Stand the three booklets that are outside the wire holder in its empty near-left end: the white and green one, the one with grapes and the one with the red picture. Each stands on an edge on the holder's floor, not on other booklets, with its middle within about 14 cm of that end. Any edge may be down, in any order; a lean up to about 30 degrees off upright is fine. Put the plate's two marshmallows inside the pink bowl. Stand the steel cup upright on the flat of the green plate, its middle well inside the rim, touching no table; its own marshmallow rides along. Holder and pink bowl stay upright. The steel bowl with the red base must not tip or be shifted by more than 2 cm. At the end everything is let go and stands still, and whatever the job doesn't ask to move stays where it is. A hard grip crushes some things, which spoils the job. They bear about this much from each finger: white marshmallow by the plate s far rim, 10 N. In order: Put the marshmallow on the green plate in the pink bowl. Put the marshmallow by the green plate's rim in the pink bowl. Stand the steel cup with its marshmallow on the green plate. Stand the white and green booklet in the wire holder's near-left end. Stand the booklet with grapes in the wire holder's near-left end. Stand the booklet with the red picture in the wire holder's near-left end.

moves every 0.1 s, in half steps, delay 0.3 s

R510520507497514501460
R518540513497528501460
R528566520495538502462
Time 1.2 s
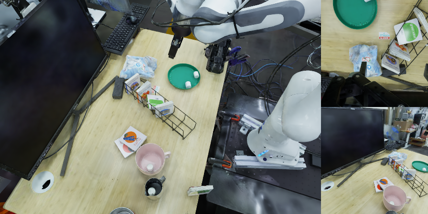C559 R511658412486598516467511406088e621567340

R532584526496540503471
R534592527496540503481
R534594527498540504490
R534592527499540502500
R534590527499542502500
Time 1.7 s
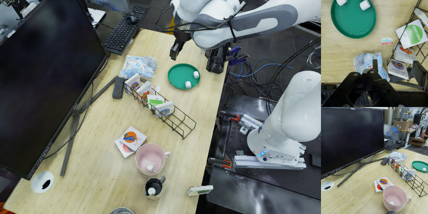C559 R515666413488598515453508412052e618567341

R533590529499544502500
R533590529498546504500
R533592529498548504500
R533592529499550502500
R535592530499552502500
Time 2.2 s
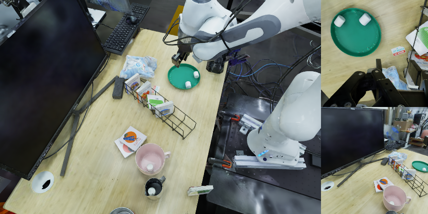C559 R520683417491599515432505427047e611566345

R533592529499552502500
R534592527498552504500
R535592528498552504500
R537590529499552502500
R527564522499536502500
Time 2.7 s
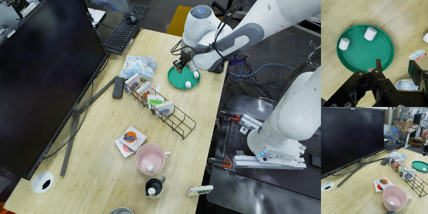C559 R526700422495599514413502451047e602568351

R525558523502532501500
R521552521501530503500
R521550521501530503500
R518538518502522501500
R515534516502520501500
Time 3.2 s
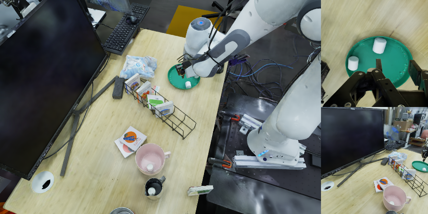C559 R531714425498599514403501475047e593570358

R510530516502518501500
R508528515502516501500
R506524516502514501500
R506522516502512501500
R504520515502512501500
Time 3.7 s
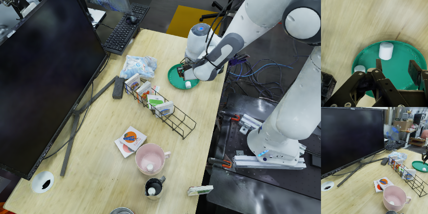C559 R534721426499599513401501487047e589573362

R504520515502512501500
R504520515502512501500
R502514514502508501500
R500508513502506501500
R499504511
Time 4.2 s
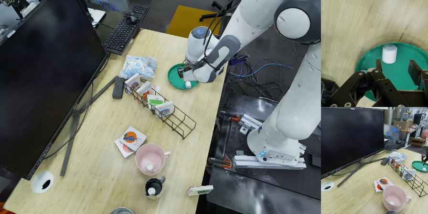C559 R535725427500599513400501493047e586574364

R499500511
R500500509
R500500509
R500500509
R500500504
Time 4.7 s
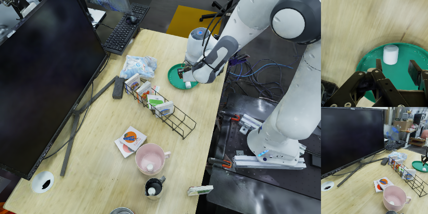C559 R536727428500599513400501495047e584575365

hold
hold
hold
hold
R499522506500496500500
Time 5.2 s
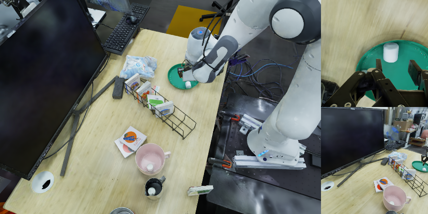C559 R536727429500599514400500497047e584575365

R499540511500492500500
R498554513500490500500
R500556513498492499500
R498550513498494499500
R496540509
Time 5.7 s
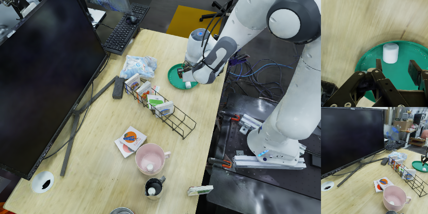C559 R535729429499599514400500496047e582576367

R493528506
R495522502
R495520502
R496520500
R496520500
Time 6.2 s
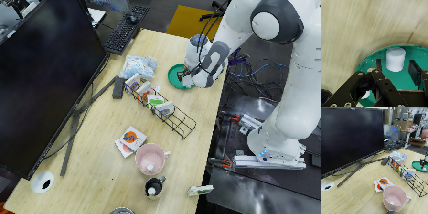C559 R536737431500599515400501495047e576581372

R496520500
R496514500
R496508500
R496504498
R496500498
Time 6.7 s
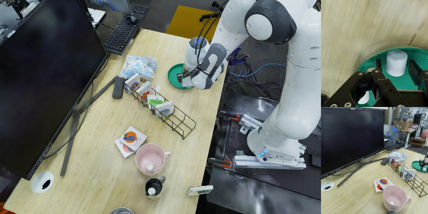C559 R536741431500599515400501494047e574583374

hold
hold
hold
hold
hold
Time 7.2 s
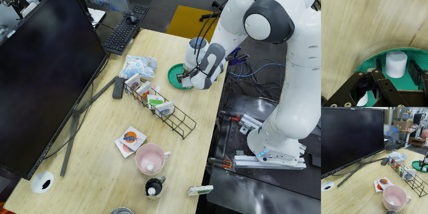C559 R535741432500599514400500493047e574584375

R501498498500500500477
R501498498500500500477
R501498498500500500480
R501498498500500500490
hold
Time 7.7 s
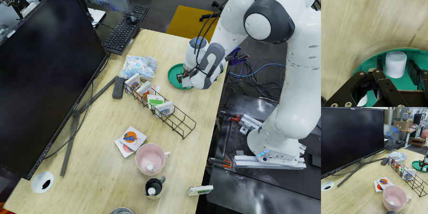C559 R535741432499599514400500493039e574584375

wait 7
R501480498
R502460496
R500436487500496500500
R500418476498494499500
R490404442498488499500
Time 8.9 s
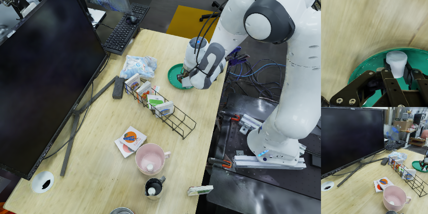C559 R535741432499599514400500493024e575583374

R480400411498482499500
R481416405500482500500
R487438414500486500500
R497458437498492499500
R502472454
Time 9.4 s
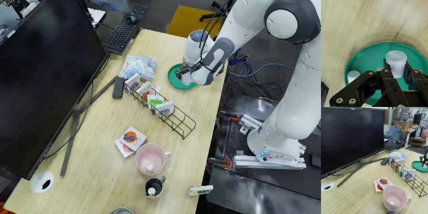C559 R531727426496599514401498487024e583576366

R503480466499498497500
R502484472
R501486474500498496500
R500488476
R498486477
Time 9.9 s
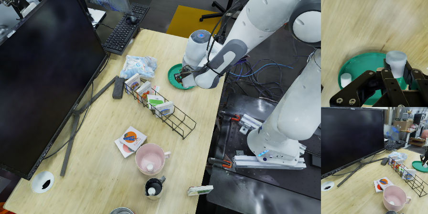C559 R528720416494599514402497480024e590571358

R500488478501500498500
R501490483
R504492486
R504494491
R503496493
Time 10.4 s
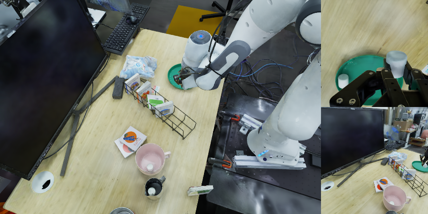C559 R527718413494599514403497477024e592570356

R503498495
R503498495
R503498495
R502498496
hold
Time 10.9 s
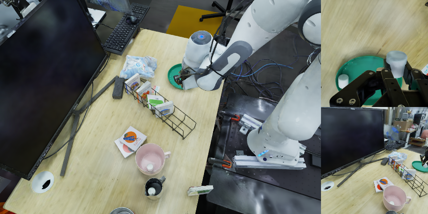C559 R528718412493599514403497477024e593570356

hold
hold
hold
hold
hold
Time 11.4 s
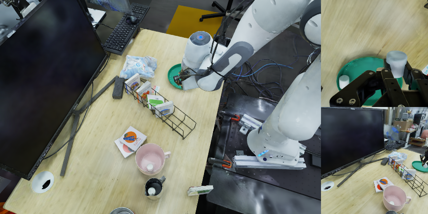C559 R528718412494599514402498478024e593570355

hold
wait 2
R490488475500496500500
R479476450500492500500
R472464429501488503500
R467460416501486503500
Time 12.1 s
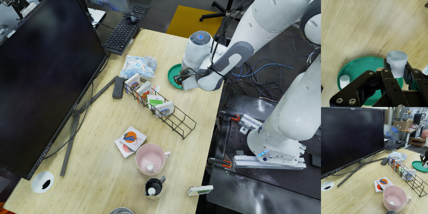C559 R528718412495599514402498478024e593570355

R468460409503486504500
R469462410503486504500
R468468409503484504500
R468472409501484503500
R468476409502484501500
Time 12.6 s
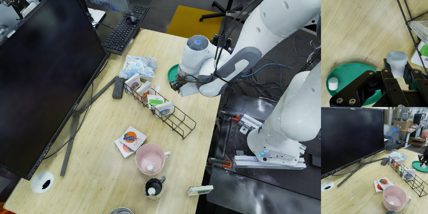C559 R522713399493599514405497470024e598568350

R465484410504484502500
R463488410504484502500
R463492410504484502500
R462498411504484502500
R461500410504482502500
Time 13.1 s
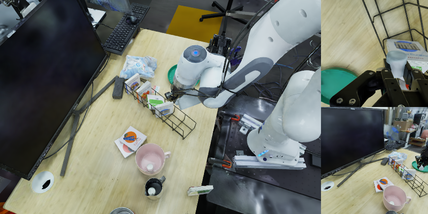C559 R515708383490598515409496460024e602567345

R458502411504482502500
R453504412504482502500
R449506412504482502500
R446510413504484502500
R444514409502484501500
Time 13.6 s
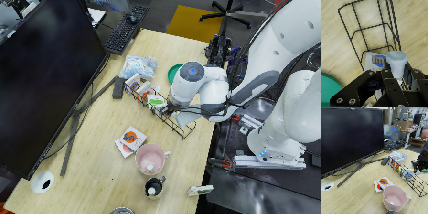C559 R509708366487598516414497449024e602567342

R443516406502484501500
R443518406502484501500
R443518405503482499500
R443518405501482498500
R444518403501484498500
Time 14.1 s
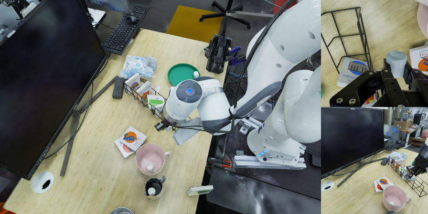C559 R502708350483597518420497439024e599567340

R446520408501484498500
R448522418501486498500
R454524429501488498500
R460522439499490497500
R465522448498492499500
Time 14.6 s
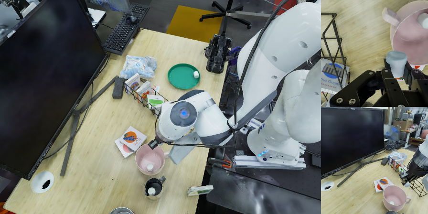C559 R495709334481596518428499431024e592569339

R470518455498494499500
R475516464
R478518467499496497500
R479520470499494497500
R479524470498494499500
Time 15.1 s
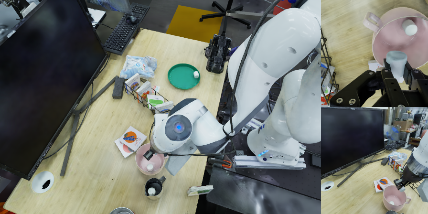C559 R491710326479596519432500426024e586571339

R479526470498494499500
R481524471
R482520474
R484516477
R485514480
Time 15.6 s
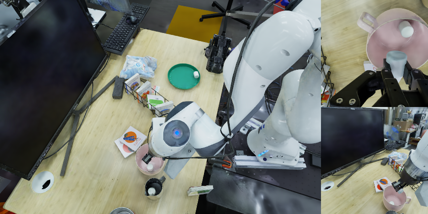C559 R489712324479596519435501424024e583572339

R487512481
R489510481
R491510482
R493508486
R495506491
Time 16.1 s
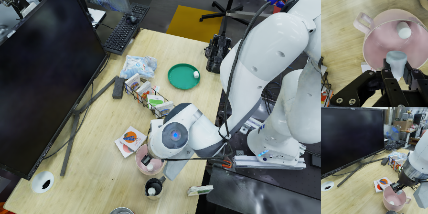C559 R488713323479596519435501424024e581572339

hold
hold
R501498503
R501496503
R503496504
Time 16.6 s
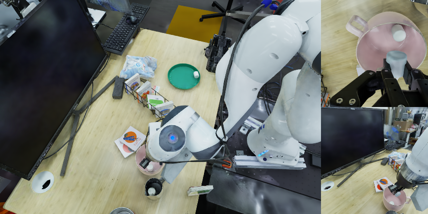C559 R487715321479596518435500424024e579573339

R503496504
R501496503
R502496501
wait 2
R496526509
R490550515
R486570520
R485574517
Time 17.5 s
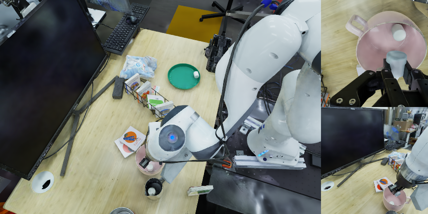C559 R486715321479596518435500424024e578574339

R481572513
R479562508
R479554503
R479546501
R482540500
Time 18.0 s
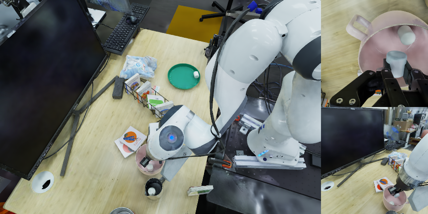C559 R486723324479596518436500424024e572577341

R484536501
R486534502
R488534503
R488534503
R488528501
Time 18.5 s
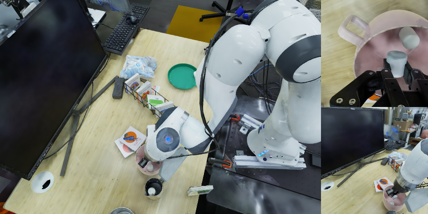C559 R484729325479596517435500424024e567580342

R491524500
R491518500
R493516501
R493514501
R493514501
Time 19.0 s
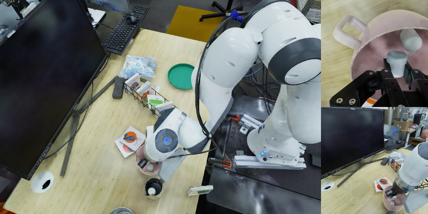C559 R483732325479596517435500424024e564582342

R494512499
R496510500
R497506501
hold
hold
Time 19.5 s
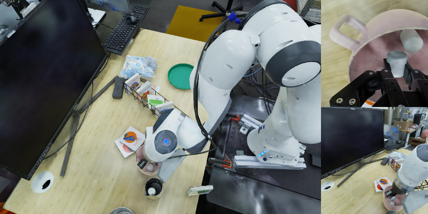C559 R483733325479596518435500424024e563583342

hold
hold
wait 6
R503496499500500500512
R503496499500500500512
R503496499500500500510
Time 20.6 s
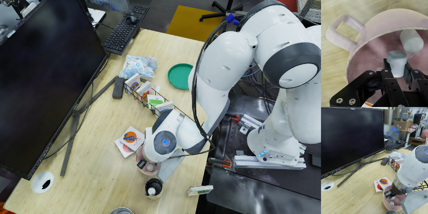C559 R482734326479596518435500424024e562584341

hold
hold
hold
hold
hold
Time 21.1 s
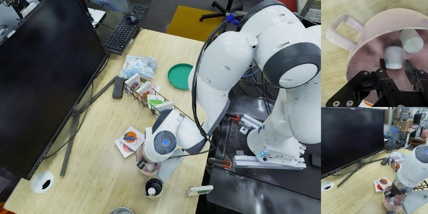C559 R482734326479596518435500424036e562584341

R504500500
R504500500
R508480497
R511458492
R519418487
R528386487
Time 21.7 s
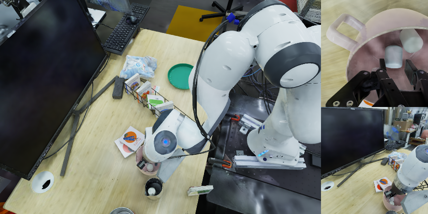C559 R482733325479596518436500424036e563583341

R539386512504494495500
R547398536505488494500
R557430567505484494500
R558454587506482492500
R557470594503482493500
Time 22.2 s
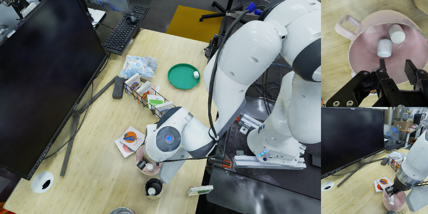C559 R484719322478596516436498423036e574576340

R552478591501482494500
R547482588500482496500
R543484587500482496500
R542486589499482497500
R539486590499482497500
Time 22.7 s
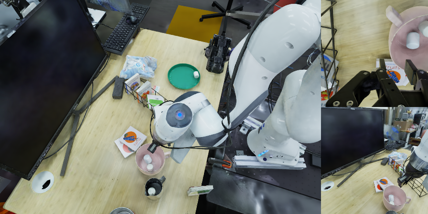C559 R494711336481597517443503418036e589570340

R538486589499482497500
R538488589498482499500
R538490589498482499500
R538490589498482499500
R537492590499482497500
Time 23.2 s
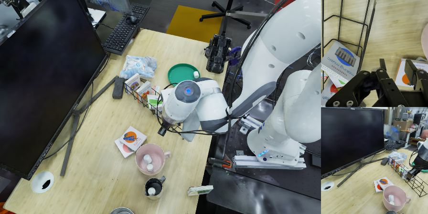C559 R503710353483597515451505413036e596568341

R537494590499482497500
R535496590496482498500
R534498591496480498500
R534500591496480498500
R533500589496480498500
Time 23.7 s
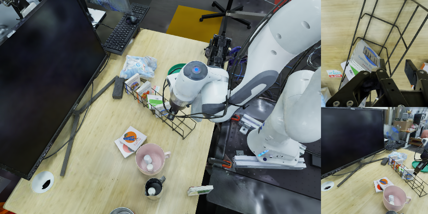C559 R511709369485598513460506409036e602567343

R533502589496480498500
R533504589497480496500
R533506589497480496500
R533510589496480494500
R534514591496480494500
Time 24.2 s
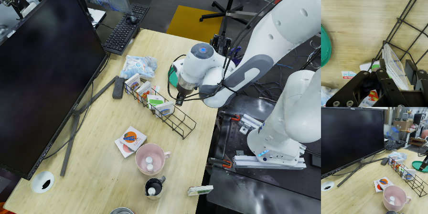C559 R519710386486599509469504405036e604567346

R531516594497482492500
R528520600497482492500
R529522602496482489500
R530524605496482489500
R530524609499482488500
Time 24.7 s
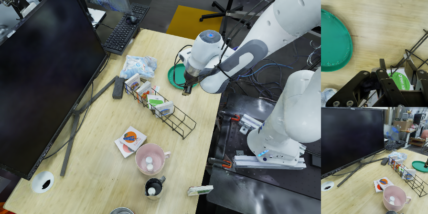C559 R527711400486599506479503402036e604567350

R529526611499480488500
R530528609498482490500
R530530609498482490500
R532532610498482490500
R532534610499482488500
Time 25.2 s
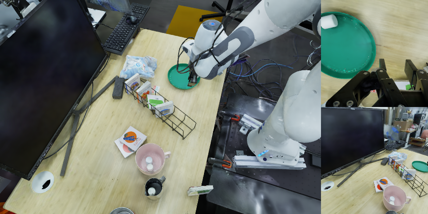C559 R534714416490599504489503401036e598569355

R531536608497482488500
R526536599496482489500
R520534589497484492500
R514530578497486492500
R509526564498488495500
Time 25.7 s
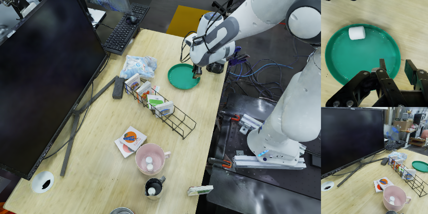C559 R542718431495600502498502400036e590572361

R502520547498490495500
R499520539497492496500
R497520534497492496500
R497520534497492496500
R497522534498492499500
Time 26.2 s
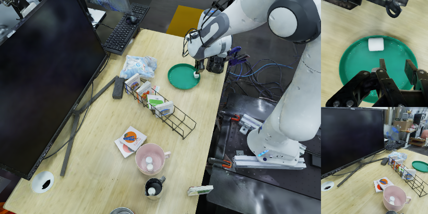C559 R546722441498600501504501400036e584575366

R497522534498492499500
R497522534498492499500
R498520532498492499500
R493516528498494499500
R492512525
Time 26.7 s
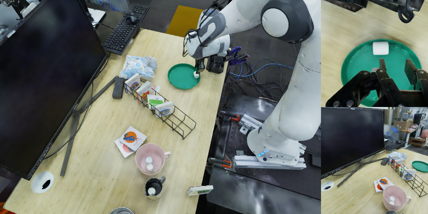C559 R547724443499600501507501400036e582577368

R490510522
R491508520
R491508518
R491508518
R492508516
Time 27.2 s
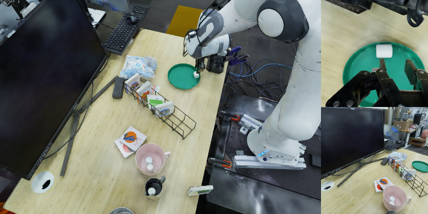C559 R548726445500600501509501400036e581578370

R497506512
R497504505
hold
hold
hold
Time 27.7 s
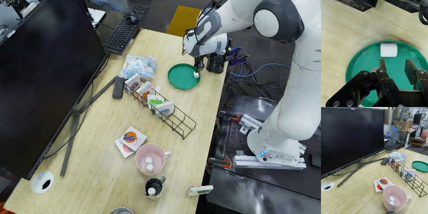C559 R547727447500600500510500400036e579579371

R501496498
R501496498
R501496498
R501496498
R501496498
R501496498
R501496498
R502520501500496500511
R503538504500494500511
R506552505500492500508
R506560510503494499500
